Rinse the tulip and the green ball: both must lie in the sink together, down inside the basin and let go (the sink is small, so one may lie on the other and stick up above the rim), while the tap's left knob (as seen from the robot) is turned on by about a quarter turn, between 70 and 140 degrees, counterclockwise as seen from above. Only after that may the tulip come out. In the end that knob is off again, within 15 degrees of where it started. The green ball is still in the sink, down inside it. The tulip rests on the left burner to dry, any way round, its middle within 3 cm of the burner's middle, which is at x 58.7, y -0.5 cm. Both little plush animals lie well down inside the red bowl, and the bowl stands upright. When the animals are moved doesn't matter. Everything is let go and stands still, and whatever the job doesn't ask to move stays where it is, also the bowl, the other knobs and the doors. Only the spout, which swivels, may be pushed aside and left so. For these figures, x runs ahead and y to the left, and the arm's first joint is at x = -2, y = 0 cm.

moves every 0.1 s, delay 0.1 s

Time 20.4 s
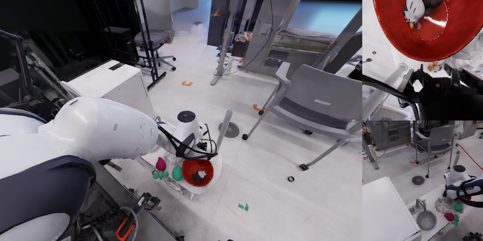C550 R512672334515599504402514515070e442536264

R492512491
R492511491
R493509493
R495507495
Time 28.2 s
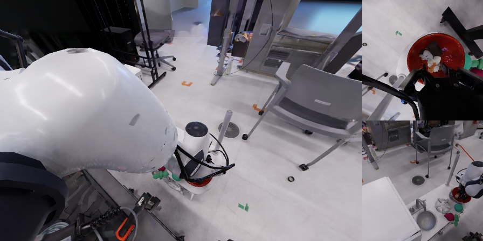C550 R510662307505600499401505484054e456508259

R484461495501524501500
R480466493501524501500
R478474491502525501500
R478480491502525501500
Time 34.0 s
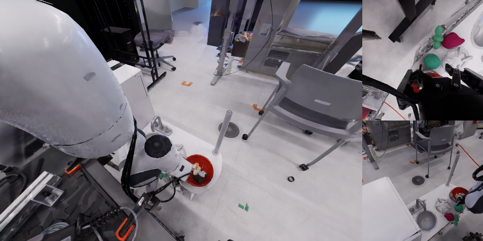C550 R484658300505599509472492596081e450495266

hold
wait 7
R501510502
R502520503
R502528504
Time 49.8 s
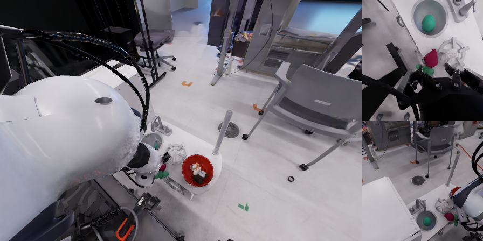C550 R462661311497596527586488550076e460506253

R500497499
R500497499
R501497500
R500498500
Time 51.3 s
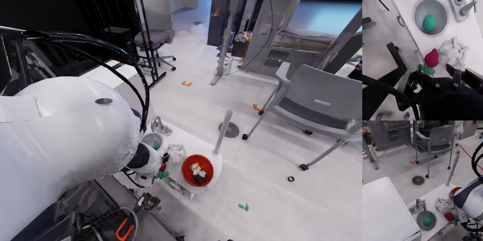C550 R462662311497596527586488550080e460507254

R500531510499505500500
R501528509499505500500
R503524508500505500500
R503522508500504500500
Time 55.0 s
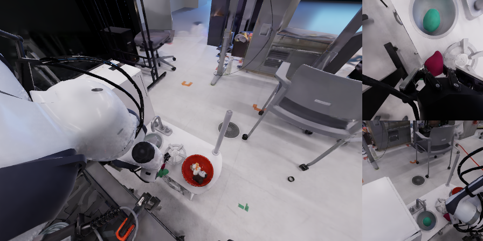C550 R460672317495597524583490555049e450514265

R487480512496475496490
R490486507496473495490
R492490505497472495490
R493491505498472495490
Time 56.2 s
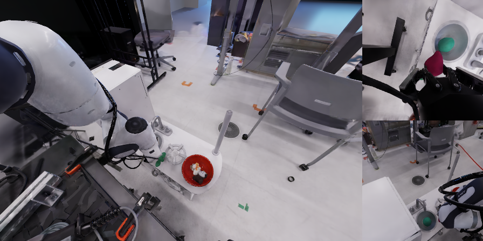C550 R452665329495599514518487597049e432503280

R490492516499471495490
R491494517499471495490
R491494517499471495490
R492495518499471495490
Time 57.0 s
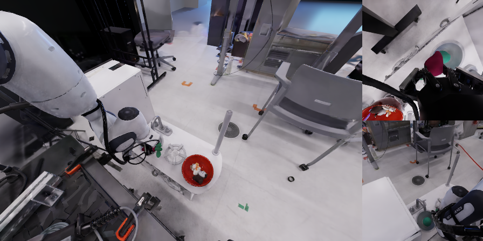C550 R446663336498600509464491593048e423502285

R493502519499471495490
R493504519499471495490
R493507519500470495490
R492511520500472495490
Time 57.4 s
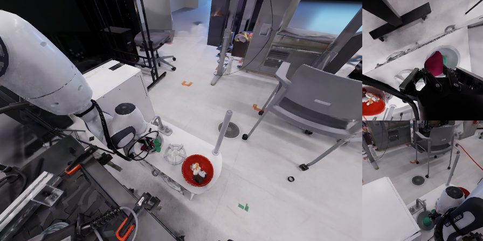C550 R443663339500600507440495580048e419502286

R491515522501473496490
R490523525502475496490
R489528526503477496490
R490530525503480496490
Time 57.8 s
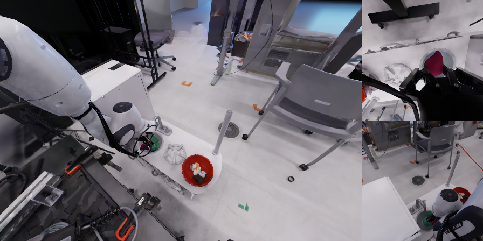C550 R440665343502600507423497563048e417505287

R492526522503485497490
R494524520503487497490
R497521519503489498490
R498519517503490498490
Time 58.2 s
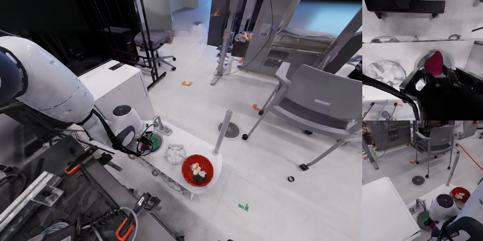C550 R438671346503600508415498553048e415512287

R498518516503491498490
R497517514503492498490
R497516514503492499490
R497515514503492499490
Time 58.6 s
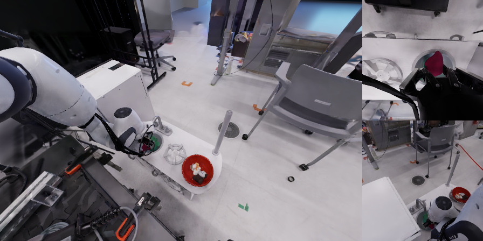C550 R438675347503600509412499548048e415517286

R497514514503493499490
R497511513502494499490
R497509512502495499490
R497508510502496499490
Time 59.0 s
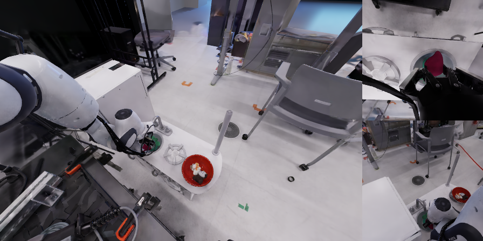C550 R438677349504599510410499545048e415519286

R496507508502496500490
R496506508502496500490
R497506508502496500490
R496506507501497500490
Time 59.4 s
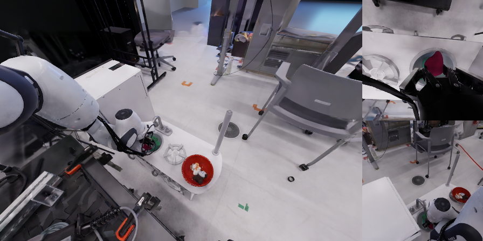C550 R438677349504599510410499543048e414520286

R496505506
R497503504
R498501502
hold
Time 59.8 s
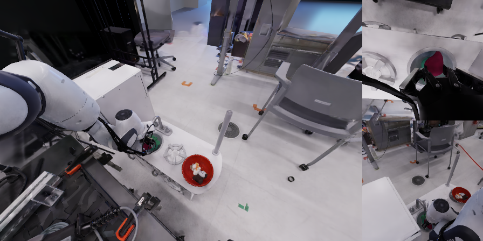C550 R437679351504599511409499541048e414522285

hold
hold
hold
R500499499500501500519
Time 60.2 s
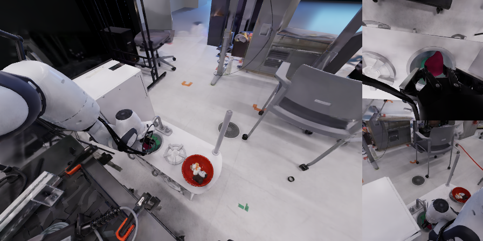C550 R437679351504599511409499541048e414523285

R500499499500501500519
R500499499500501500520
R500499499500501500513
R500484498500497499500
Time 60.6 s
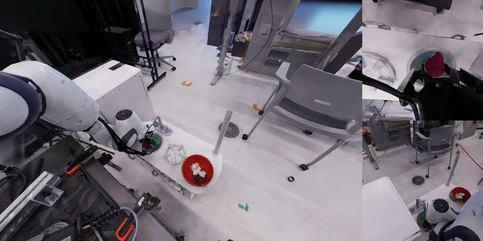C550 R436679351504599511409499541065e414522285

R499470497501492498500
R498448495500485497500
R496428493500480496500
R494419494500476496500
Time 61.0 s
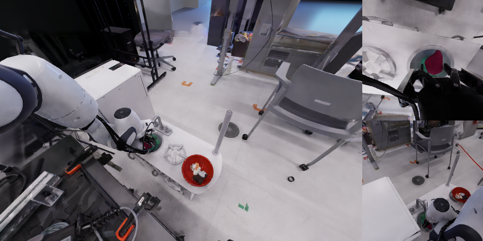C550 R437674352505599512406500533067e414518286

R492416495499474495500
R491426498501473497500
R490438502502473498500
R489452508503473500500
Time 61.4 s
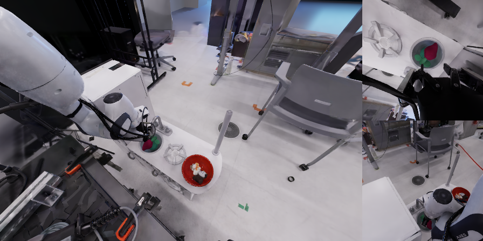C550 R435655355505599514400504508067e415500288

R490463515504473501500
R491473522505473501500
R493479526504472501500
R497485529504472501500
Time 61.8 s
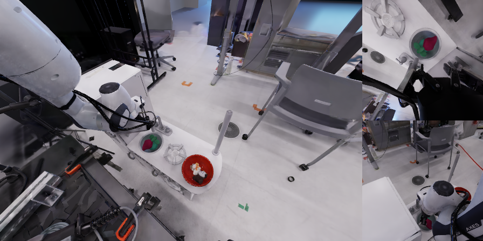C550 R432646362500598519402504481067e421493285

R501489533504472500500
R508497533504477500500
R512504531503482500500
R512509527503487500500
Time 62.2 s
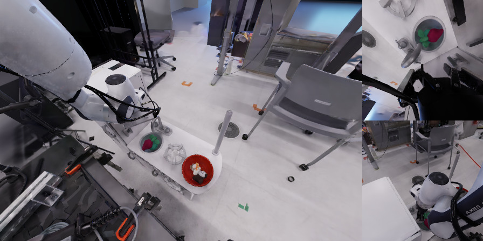C550 R432642370494598521410504457067e428495283

R512511522503490500500
R511511518502493499500
R510510514502495499500
R508508512501496499500
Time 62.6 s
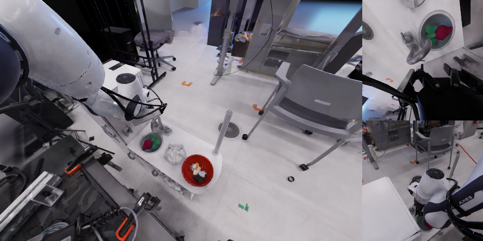C550 R437644375491597522414504449067e431502281

R507506511501496499500
R506505510501496499500
R507505510501496499500
R506505509501496500500
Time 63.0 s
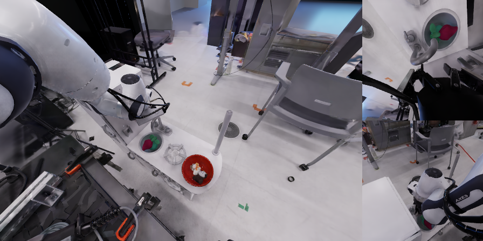C550 R439646377491597522415504447067e432505281

R504503507501497500500
R502502506
R500501505
R498501504
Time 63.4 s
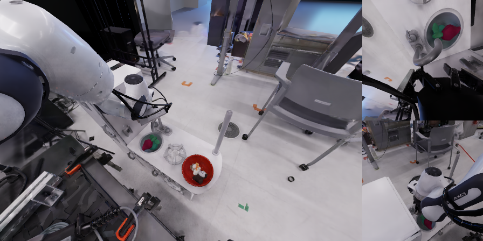C550 R441647378490597522416504446067e432508280

R498500504
R498500503
R499500503
hold
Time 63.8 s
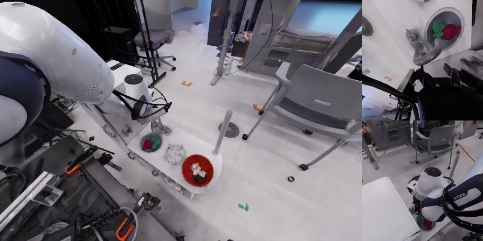C550 R440647379490597523416504445067e432508280

hold
hold
hold
hold
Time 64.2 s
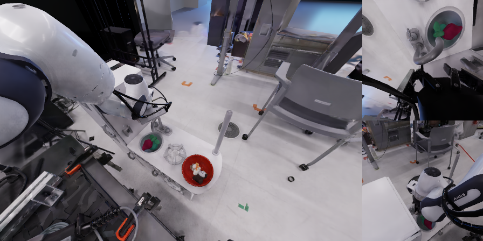C550 R440647379491597523417505445067e432509280

hold
R500503503500501499500e497505501
R501514510500504497500e491520502
R502527518501508494500e483541502
R503540523502513491500e473561501
R504547523503515489500e466573498
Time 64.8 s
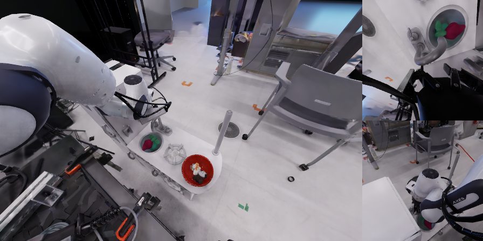C550 R441650381494597523416507447067e431514280

R506546520503515489500e464573494
R508536516504513490500e468561493
R508521513503509492500e476541494
R508508511503506495500
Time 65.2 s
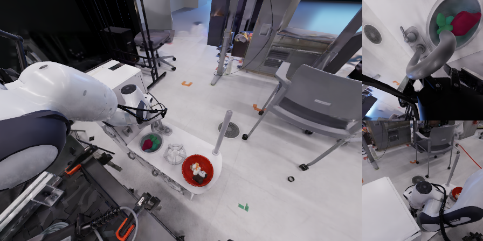C550 R441663384505597524411515457067e424530279

R506500510502504496500
R505497508501503497500
R502497506501502498500
R499498504
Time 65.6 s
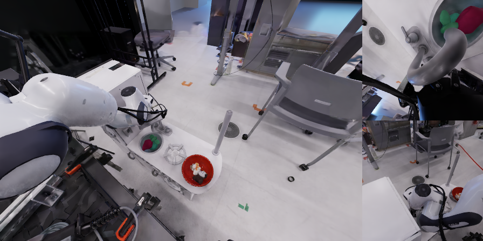C550 R443664386508596525410518460067e421535278

R498500502
R498501501
hold
hold
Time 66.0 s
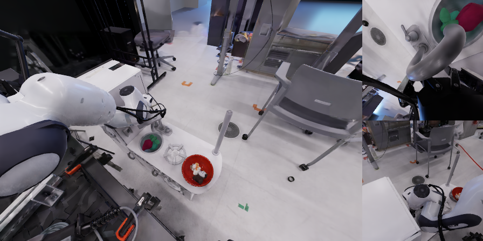C550 R442664387510596525410519461067e420535278

hold
hold
hold
hold
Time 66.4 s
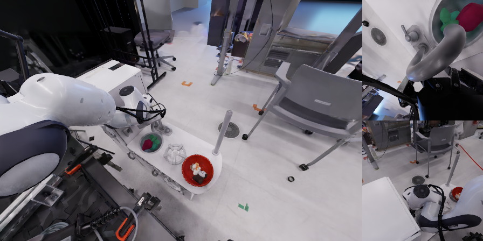C550 R442664387510596525410520461067e420535278

R500500500500500501460
R500500500500500501460
R500500500500500501460
R500500500500500501460
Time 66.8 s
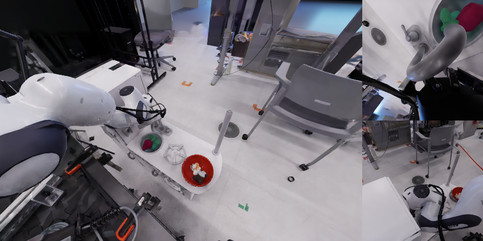C550 R443664387510596525410520461049e420535278

R500500500500500501460
R499500500500500501460
R499500500500500501460
R499500500500500501460
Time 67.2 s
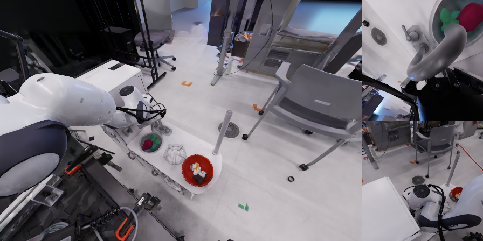C550 R443664387510596525410520461041e420535278

hold
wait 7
Re501499500
R499500499500498500490e501499500
R499500499500495499490e501499500
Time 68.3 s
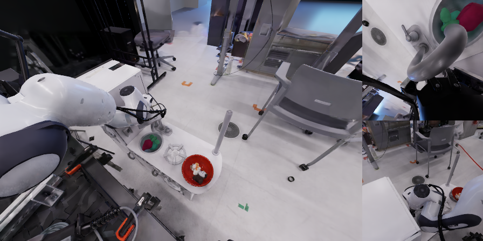C550 R443664387510596526410519461041e420535278

R500500499499491499490e502499500
R500501498499487498490e502499500
R500501498499483497490e502498500
R501501498499480496490e502498500
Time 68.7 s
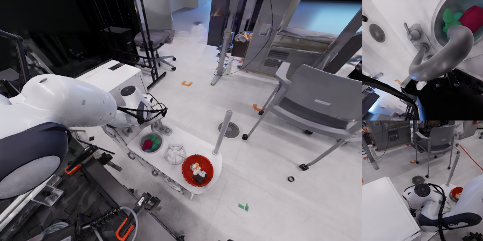C550 R443664387508596526413519454041e421535278

R501501497499478495490e502498500
R502501497499475495490e502498500
R502501497499473494490e503497500
R502501497499471494490e503497500
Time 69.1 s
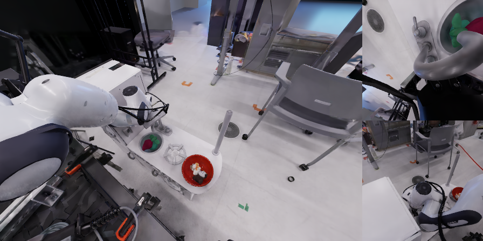C550 R443664386505596526425521437041e422535278

R503501497500470494490e504497500
R500500500500500500490
R500500500500500500490
R497499504
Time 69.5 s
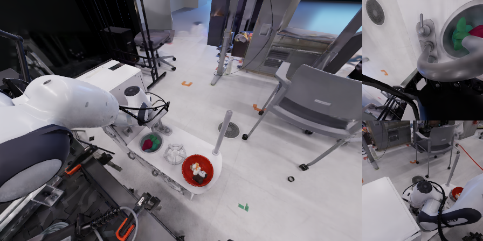C550 R443664386504597526431521431041e422535277

R497499504
R497499504
R497499503500500498490e494501502
R497499503500496498490e495500502
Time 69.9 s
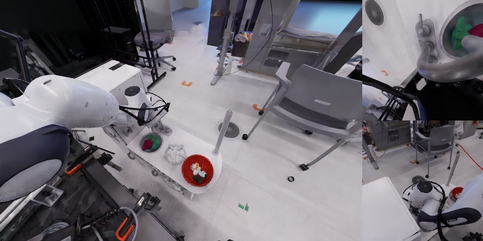C550 R443664386503597526430521431041e422535277

R498500503500491496490e496500502
R499500502500485494490e497500502
R500500502500479493490e498499501
R500500501501474491490e500499501
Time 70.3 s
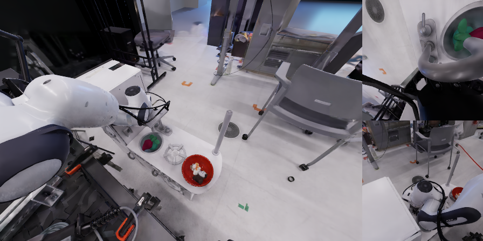C550 R443664386503597526436521426041e422535277

R501500501502470490490e501499500
R502501500502468490490e503498500
R500500500500500500490
R500500500500500500490
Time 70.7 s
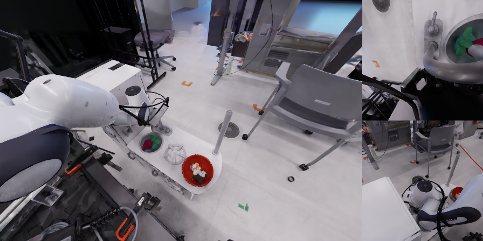C550 R443664386503597525450523416041e423535277

R495498499
R495498499
R495498499e501494502
R496498499500500499490e500493503
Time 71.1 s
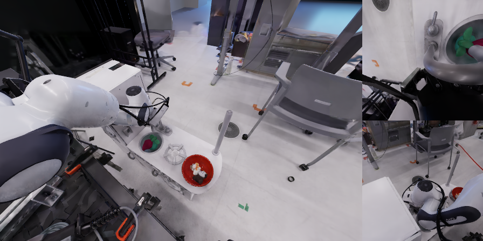C550 R443664386502597525450523416041e423535277

R496499499500497498490e500493503
R497499499499492498490e499494503
R498499498499487496490e499494503
R499499498499481495490e499495503
R500499498498477494490e499496502
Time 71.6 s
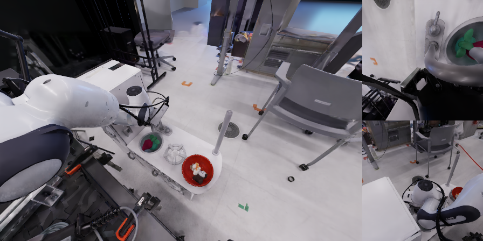C550 R443664385501597525455523414041e423535277

R501499498498474494490e499497502
R501500498498471494490e498498502
R502500498498470494490e498499501
R502500498499470494490e498500501
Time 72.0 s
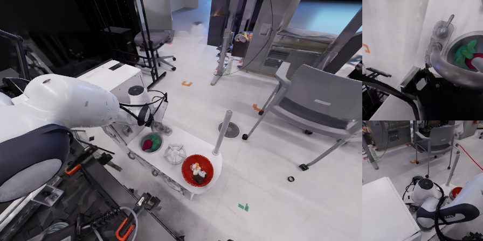C550 R444664385499597525479524405041e423535277

R502500498499471494490e498500501
R502500498499472494490e498501501
R502500498499474494490e498501501
R501500498499478495490e498501501
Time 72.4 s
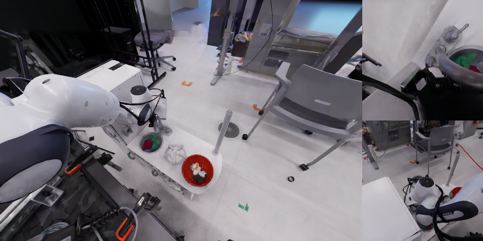C550 R445664385497597524508525403040e423535277

R501500499499482496490e498501501
R500500499499487498490e498501501
R500500499499492498490e498501501
R499500499499495499490
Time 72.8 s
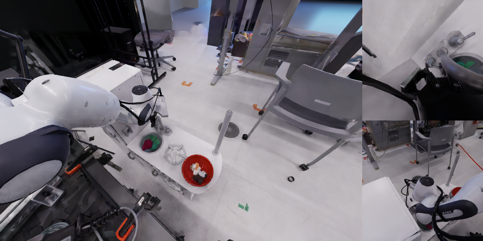C550 R445664385496597524524524406040e423535277

R499500499498497499490
R499500499498498499490
hold
hold
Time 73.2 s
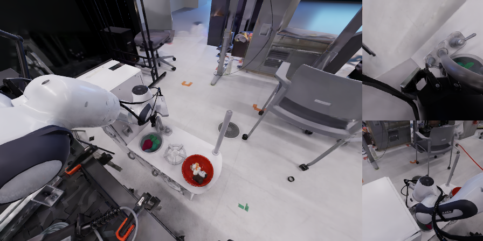C550 R445664385496597524526524407040e422535277

hold
hold
hold
hold
